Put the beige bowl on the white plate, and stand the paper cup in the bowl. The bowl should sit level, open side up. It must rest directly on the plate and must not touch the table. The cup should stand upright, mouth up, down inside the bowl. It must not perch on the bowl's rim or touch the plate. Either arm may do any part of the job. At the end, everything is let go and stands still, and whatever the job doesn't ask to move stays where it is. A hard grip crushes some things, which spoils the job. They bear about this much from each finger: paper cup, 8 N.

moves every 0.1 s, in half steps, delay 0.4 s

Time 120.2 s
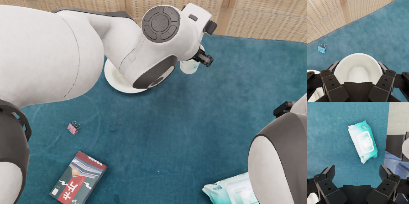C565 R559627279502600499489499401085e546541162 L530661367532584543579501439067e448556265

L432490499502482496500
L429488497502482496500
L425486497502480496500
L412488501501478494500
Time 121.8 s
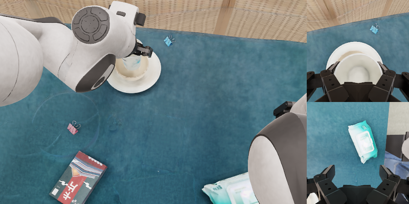C565 R559627279502600499489499401085e546541162 L486664372515586549595501468067e440549259

L490514499504496496500
L492512501504498496500
L498510500
L504508502
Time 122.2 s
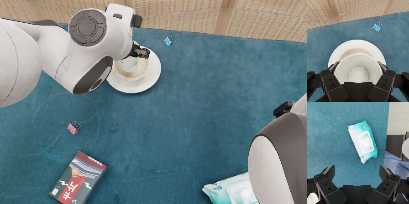C565 R559627279502600499489499401085e546541162 L484665371514586549595501470067e440549259

L506508501
L506506501
L506508501
L504508502
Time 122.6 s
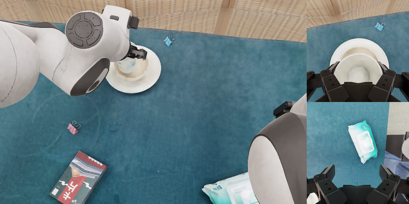C565 R559627279502600499489499401085e546541162 L482666371514586549596501471067e440549259

L500508502
L500506504
L498502504
L498498504
L498496504
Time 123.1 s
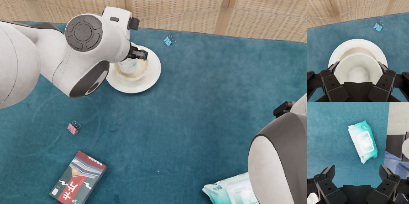C565 R559627279502600499489499401085e546541162 L483666371515585550596500471067e440549259

L498496504
L500496504
L500496504
L502496502
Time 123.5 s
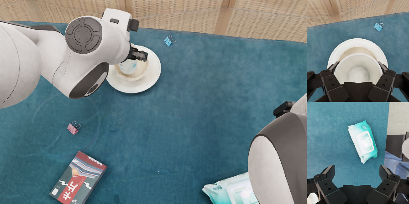C565 R559627279502600499489499401085e546541162 L483667371516585550596500471067e440549260

L502496502
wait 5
L503514508
L504528518
L505546528
L505558534
L505554534
L507552531
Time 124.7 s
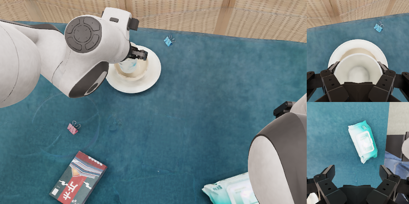C565 R559627279502600499489499401085e546541162 L483667371516585551596500471067e440550260

L507544525
L506538521
L506530518
L506524516
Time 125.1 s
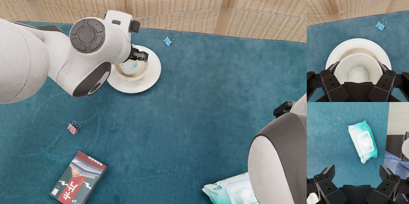C565 R559627279502600499489499401085e546541162 L483673374516586549596500471067e441553264

L505522514
L503522514
L503524514
L503522512
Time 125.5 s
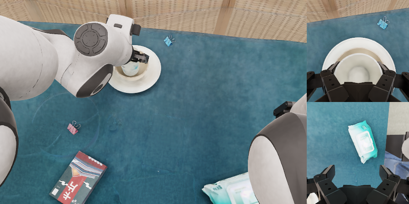C565 R559627279502600499489499401085e546541162 L484678376516586549596499471067e442557268

L503518512
L503512510
L503508510
L503504510
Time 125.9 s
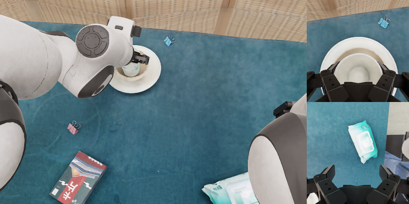C565 R559627279502600499489499401085e546541162 L484680377516586549596499471067e443558269

L503504508
L503504506
L502506504
L500504502
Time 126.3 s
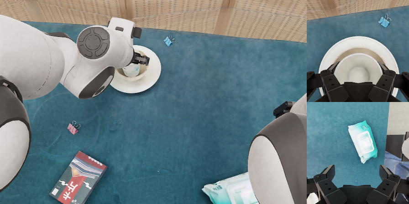C565 R559627279502600499489499401085e546541162 L484682377516585549596499471067e444559270

hold
hold
hold
hold
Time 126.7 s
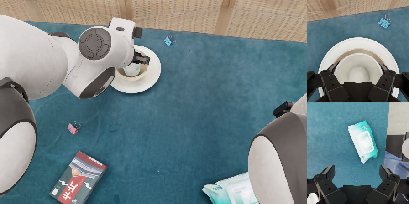C565 R559627279502600499489499401085e546541162 L484682378516585550596500471067e445560271

L500498500500498500518
L500498500500498500518
L500498498500500500516
hold
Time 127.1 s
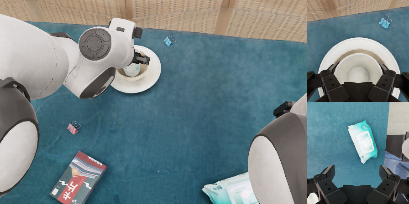C565 R559627279502600499489499401085e546541162 L484682378516585550596500471067e445560271

hold
hold
hold
hold
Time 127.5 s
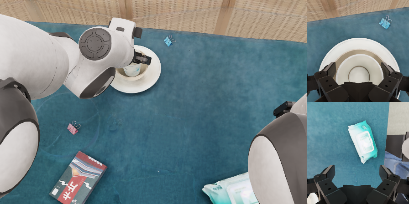C565 R559627279502600499489499401085e546541162 L484682378515585551596500471085e445560271

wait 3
L499488492
L497476488
L494458479
L491438469
L486416455
L478402444
L474396438494500505500
L470394437494500505500
L470404441495500507500
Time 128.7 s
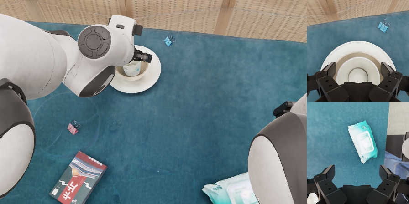C565 R559627279502600499489499401085e546541162 L485678378516584552596499471084e444558269

L472418444495500507500
L477450452494500505500
L482476462494502505500
L485496469494502505500
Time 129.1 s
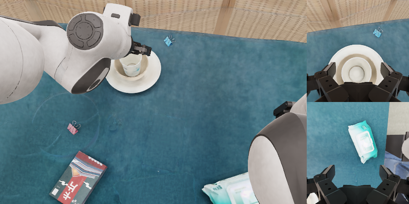C565 R559627279502600499489499401085e546541162 L484663374517583553596498471084e440550260

L485506475494502505500
L486506479494502505500
L486504483494502505500
L488500485
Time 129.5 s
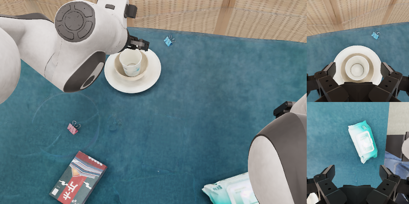C565 R559627279502600499489499401085e546541162 L483654371517583553596499472084e437544253

L491494489
L495492492
L497494494
L500496496
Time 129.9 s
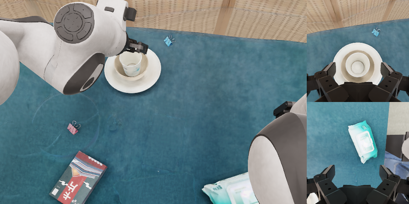C565 R559627279502600499489499401085e546541162 L482656369516584551596499471084e436544252

hold
hold
L500504504
L500504504
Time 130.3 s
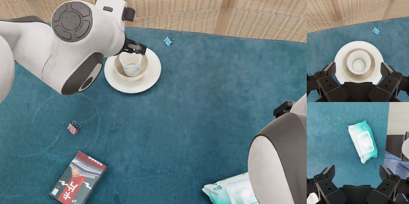C565 R559627279502600499489499401085e546541162 L481655368515585551596500471084e436543251

L502502504
L502504504
L502504504
L502502504
L502502504
L502502504
L502502504
L502502504
L502502504
L502502504
L502502504
L502502504
L502502504
L502502504
L502502504
L502502504
L502500504
L502500504
L500500504
hold
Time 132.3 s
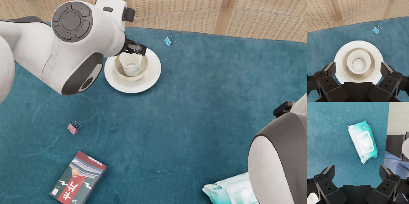C565 R559627279502600499489499401085e546541162 L481655368515585550596500471084e436543251

done
